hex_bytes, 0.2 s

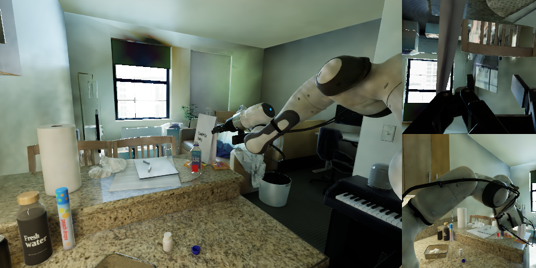R 92 192 1053, -54 42 72, -79 4 -61, 51. Camera 539, 1 19 98, 100 -3 0

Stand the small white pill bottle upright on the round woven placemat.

8D89177B875F8477876E5
